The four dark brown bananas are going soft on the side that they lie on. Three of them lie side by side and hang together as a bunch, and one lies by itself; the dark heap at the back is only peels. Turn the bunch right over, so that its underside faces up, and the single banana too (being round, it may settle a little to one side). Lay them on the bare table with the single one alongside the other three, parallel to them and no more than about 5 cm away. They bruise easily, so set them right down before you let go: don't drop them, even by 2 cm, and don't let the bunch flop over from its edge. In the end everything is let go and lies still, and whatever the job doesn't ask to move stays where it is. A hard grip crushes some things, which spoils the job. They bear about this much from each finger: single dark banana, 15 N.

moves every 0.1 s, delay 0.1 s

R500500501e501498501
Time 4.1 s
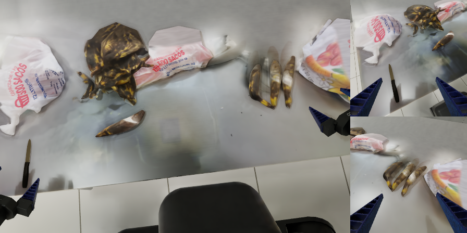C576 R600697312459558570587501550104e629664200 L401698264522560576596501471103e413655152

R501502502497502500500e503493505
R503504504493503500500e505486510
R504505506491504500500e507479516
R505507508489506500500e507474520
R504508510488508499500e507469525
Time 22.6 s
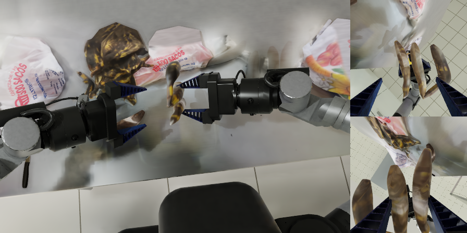C576 R500694311407536512510555417063e616651266 L483686303582542538503430571103e389638225

L524498501485497489500e503513517
L517498501489498492500e502510512
L510499500494499495500e501506506
L503499501e501502502
hold
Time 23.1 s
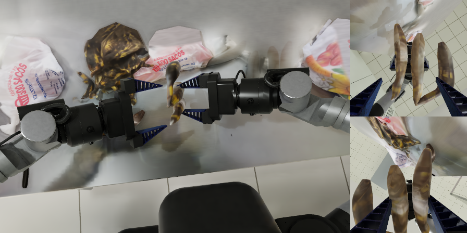C576 R500694311407536512510555417063e616651266 L493684304587535533491445583103e390643232

hold
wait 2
L504502502501501498493
L507504504502502496493
L508506504501502495488
L505504503500502497492
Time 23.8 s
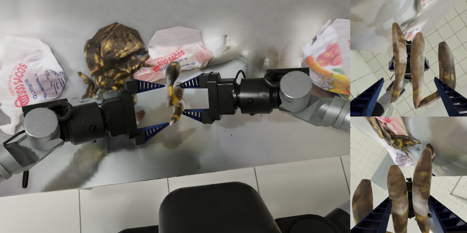C576 R500694311407536512510555417063e616651266 L495685305589532532490444582095e391646234

L504503503
L505502503
L507502503
L506503502
L505503502500500499500e501509503
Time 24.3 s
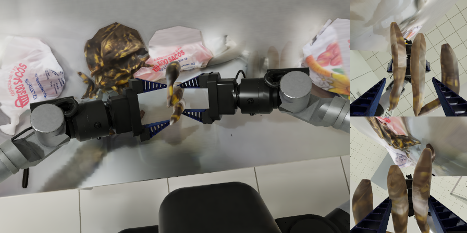C576 R500694311407536512510555417063e616651266 L498687306590530530491445583089e392649237

L504502502e501509503
L504502502
L503502502
L503502502
L503502502
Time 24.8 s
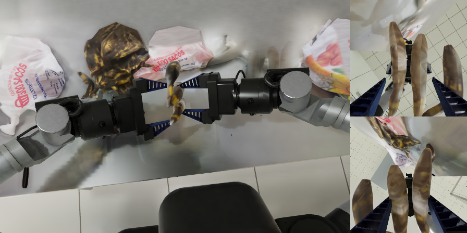C576 R500694311407536512510555417063e616651266 L500688307591529530490445583089e392652239

L503501502
L502501501
L502501501
L503501501
L503501501
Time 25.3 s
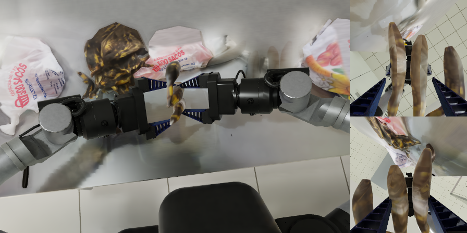C576 R500694311407536512510555417063e616651266 L501688308591529530490445583089e393652240

L503501501
L503501502
L503501502
L502502502
L502502501
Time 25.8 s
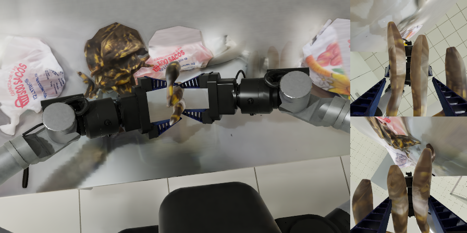C576 R500694311407536512510555417063e616651266 L503688308591529530490445583089e394653242

L501501501501500500493
L501500500501500500493
L500500500500500500486
L500501500500500500486
L500501500500500500486
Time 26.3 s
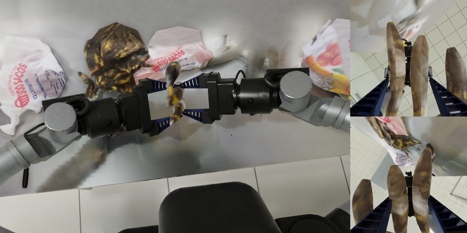C576 R500694311407536512510555417063e616651266 L503688308591529531490444582075e394653242

L500501500500500500486
L500500500500500500486
L500500500500500500486
L500500500500500500486
L500500500500500500486
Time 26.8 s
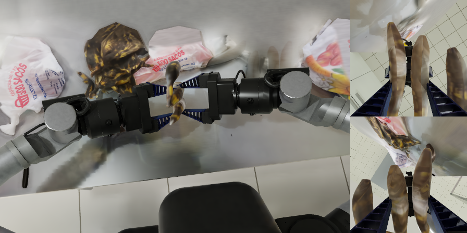C576 R500694311407536513510555417063e616651266 L503689308591529530490444582059e394653242

L500500500500500500486
L500500500500500500493
L500500500500500500493
L500500500500500500493
hold
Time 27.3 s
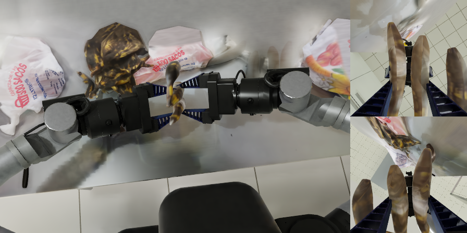C576 R500694311407536513510555417063e616651266 L503689308591529530490444582058e394653242

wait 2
R500500500500500500529
R500500500500500500529
R500501501500500500520
R501501501500501500505
hold
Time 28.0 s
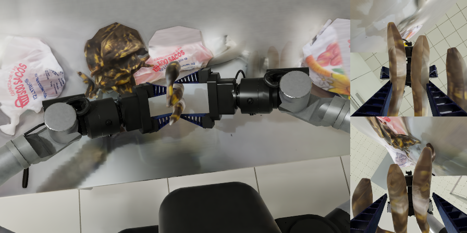C576 R499694311407536512510555417088e616651266 L503689308591529530490444582058e394653242

hold
hold
R506499499
R511496498 L499500499
R514495498 L499500498
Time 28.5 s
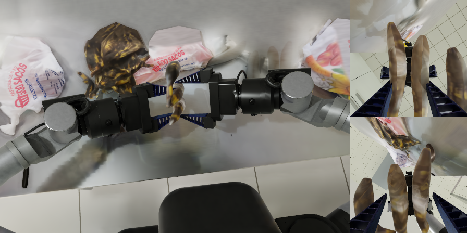C576 R501694311407536513509555417089e617651265 L503689308591529530490444582058e394653242

R513495498 L499500498
R510496498
R510496497501499500500 L499501498501501502490
R512496496503498499500 L498502496502502503490
R514496498504498498500 L498501495503502504490
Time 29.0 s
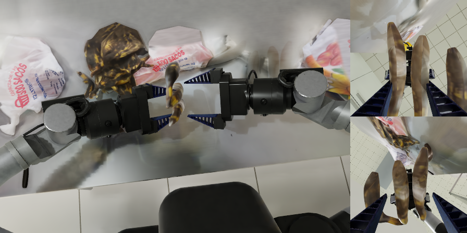C576 R508691310407536512511556418089e620648260 L503689307591530530492443582058e394652241

R514495498504498498500 L498502496503502504490
R511496499503498498500 L499501497503502504490
R511497498505497498500 L499502496503503505490
R512495497507496497500 L498503495505504507490
R514495498507497497500 L497504494505504508490
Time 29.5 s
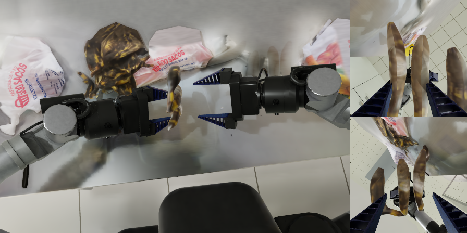C576 R514689308408538510518562424089e622645257 L502691305589537527501439579058e394649241

R514495498508496497500 L497504494505504508490
R509497499505498498500 L499502496503503505490
R509498499505498498500e500489496 L499503497504503505490
R511497496507496497500e500488495 L498506496505504507490
R514496497508496496500 L497506495506504509490
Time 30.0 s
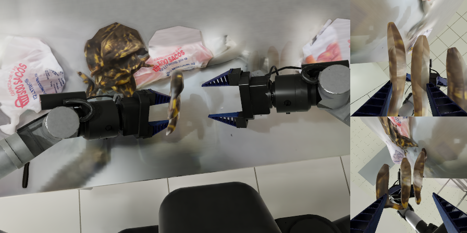C576 R519687307409540510524569432089e623641254 L501693303586545525512435575058e395644242

R512497498507496497500 L497504496505504507490
R511496498507496496496 L498505496505504507490
R512495497509495496500 L497508496506505509490
R513494497510495496500 L498507495507505510490
R509497498506497497500 L499504497504503507490
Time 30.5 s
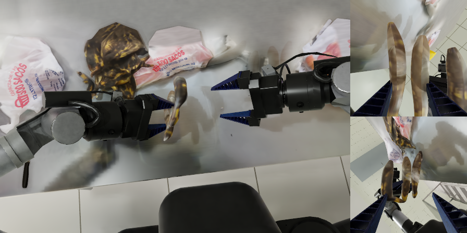C576 R525685306411545508534577445088e624638251 L499697301580555523528431567058e396639242

R509496498507497497493 L499505497505504507490
R511496497510495496493 L498509497507506510490
R511496497510495496494 L499509496506505510490
R511496496511494495491 L499509496507506511490
R513495496513493494493 L498512496509507513490
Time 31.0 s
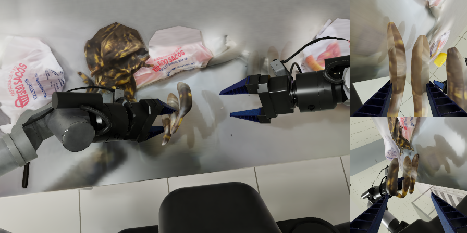C576 R531684304413549508542582461081e625635247 L498701299572566523545432558058e399634244

R508496497509495496494 L499508497506505509490
R507497498509494496491 L499508497506505509490
R508497496512492495493 L498512498509507513490
R506496499509496497494 L500507497506506509490
R505498498509495496491 L499507497506505509490
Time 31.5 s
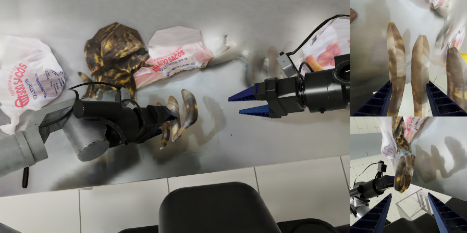C576 R536682303416554509552584482071e626633244 L497707297560577524564436544058e404628247

R507498497513493494493 L498512499509506513490
R504497498509495496495 L500508497506506509490
R503498498506496498491 L499508498506506509490
R503499498507496497493 L498512499508506513490e521483509
R503499500505498497494 L500508498506505509490e518486506
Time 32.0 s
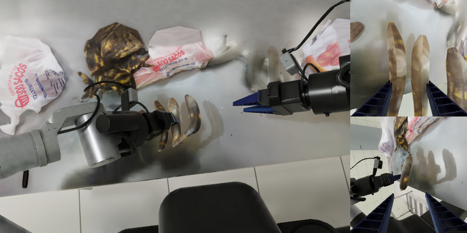C576 R538682302419558510558581500061e626631242 L497712297547584529578446530058e410623251

L499508499506506509490
L498512500508507513490
L500508498506505509490
L500508499506505509490
L498512500508507513490
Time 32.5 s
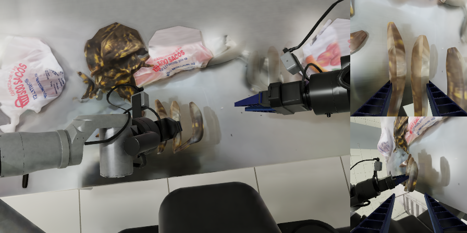C576 R539682302420559511559580503058e626631241 L496717296534588534590459517058e420618256

L500509498506506509490
L499508500506505509490
L498510501508506512490
L500508499506506509490
L500507500505505508490e514507510
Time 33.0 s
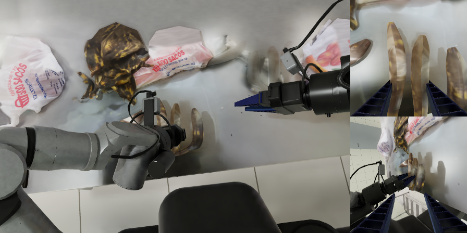C576 R539682302420559511559580503058e626631241 L496722295520589541597476504058e431616261

L499508501506505510490e516509512
L501510499506505509490
L501506499504503505490
L500506499503503505490
L500506501503503505490e507512508
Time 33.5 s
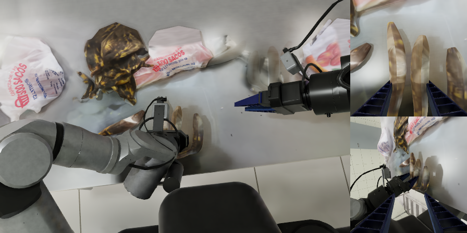C576 R539682302420559511559580503058e626631241 L495726295511587547599490496058e438619266

L500506501503503505490e505515509
L500506501503503504490
L501505501503503504490
L500505501502501502490
L500504501e495515506
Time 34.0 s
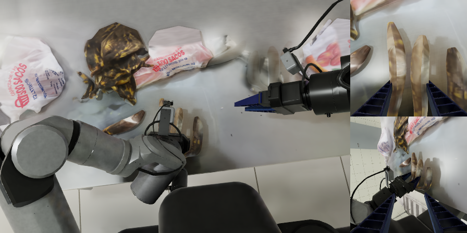C576 R539682302420559511559580503058e626631241 L496729295506586551600498490058e442624269

L499504501e491517506
L500504500
L500503501
L500503502
L500503501e495513504
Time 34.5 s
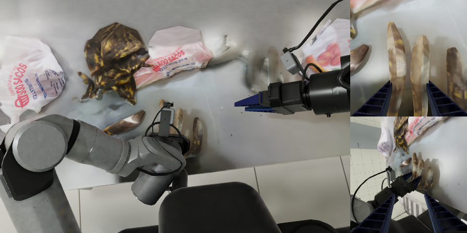C576 R539682302420559511559580503058e626631241 L495730295506586551600498491058e440628271

L500503502e494516505
L500502501
L500502502
L500502502
L500503501e497512503
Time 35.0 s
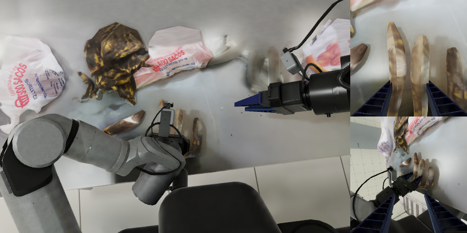C576 R539682302420559511559580503058e626631241 L495732295506586551600498491058e439632272

L500503501e495514503
L500504501
L500503501
hold
hold
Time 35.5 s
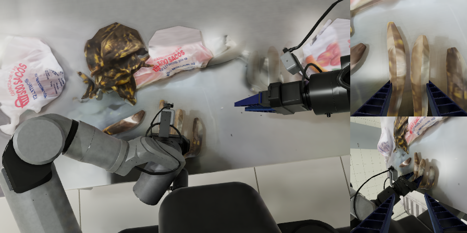C576 R539682302420559511559580503058e626631241 L495733295506585552600498491058e437636273

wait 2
L499501500500500501534
L499500500500500501534
L499500500500500501523
L500499500500500500505
hold
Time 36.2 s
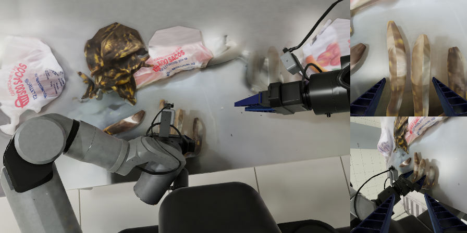C576 R539682302420559511559580503058e626631241 L495733296506585552600499491090e438636273

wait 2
L500494499
L500488498
L500485498
L500485498
L500485498e494497497
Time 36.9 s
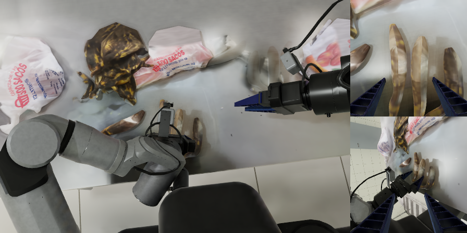C576 R539682302420559511559580503058e626631241 L495728294506586551600499491090e436632271

L500485498e494498498
L500486497
L500486497
L501485498
L500485498
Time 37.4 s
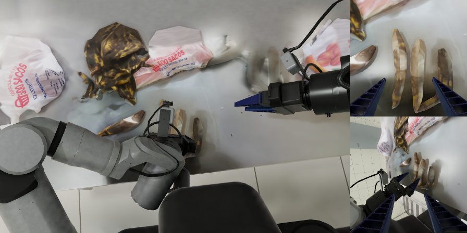C576 R539682302420559511559580503058e626631241 L495721293506586551600499491090e434629269

L500485499
L500490500
L500496500
hold
hold
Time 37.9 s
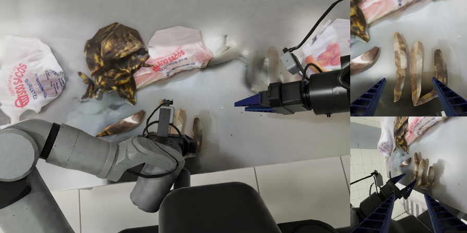C576 R539682302420559511559580503058e626631241 L495717293506586552600499490090e433626268

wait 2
L498500502499497500500e500500500
L491501506498489498500e497501499
L483502512496477495500e493502498
L473505515493467493500e489503497
L467505516492459491500e486504496
L463505515491453490500e484504496
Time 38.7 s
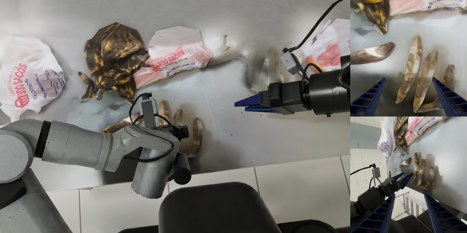C576 R539682302420559511559580503058e626631241 L485718297493590543593490536090e429627266

L462505513491449490500e484505495
L462504512491446489500e483505494
L465503508491445489500e483505493
L468501506491447490500e484505493
L473500505492451491500e485505493
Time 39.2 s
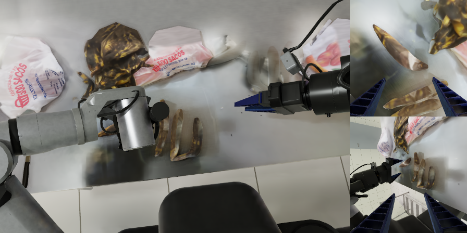C576 R539682302420559511559580503058e626631241 L468719300483597517529488595090e422629263

L477499505493456492500e486504494
L482499503494463493500e489503494
L486499503495472495500e491503495
L492500502497484497500e495502498
L497501501499494499500e498501499
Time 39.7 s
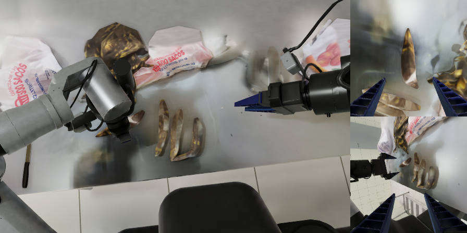C576 R539682302420559511559580503058e626631241 L459718302491600497464499593090e416630261

hold
hold
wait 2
L498507499500500500495
L498512498500500500495
L497513497499500500495
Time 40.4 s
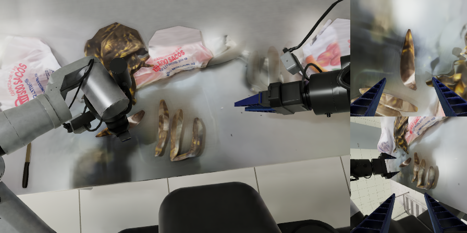C576 R539682302420559511559580503058e626631241 L458721302492600497461500592086e415631260

L498511497500501500495
L498510498500501500495
L499508498500500500495
L498508499500500500495
L499508499500501500495
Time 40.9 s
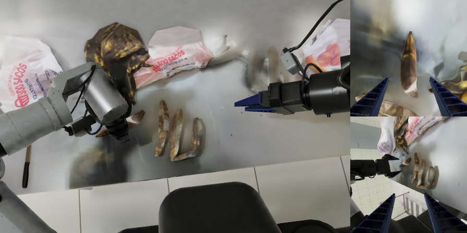C576 R539682302420559511559580503058e626631241 L458725301493600497461500592079e415633261

L499508499500501501495
L500507499500500501495
L499506499500500500495
L499505499500500500495
L499505499500501500495
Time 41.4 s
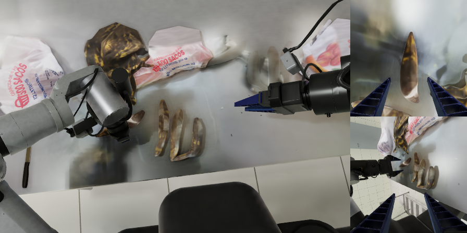C576 R539682302420559511559580503058e626631241 L457728301492600497461500592070e415634261

L499505499500501500495
L499505499499500500495
L500504500500500500495
L500503500500500500495
L500503499500501500495
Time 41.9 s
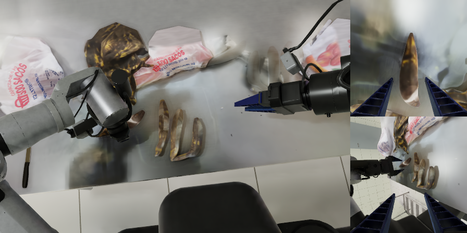C576 R539682302420559511559580503058e626631241 L457730300492600497461500592061e415635261

L499504499500501500495
L499504500500500500495
L499504499500500500495
L500503500500500500495
L500503500500500501495
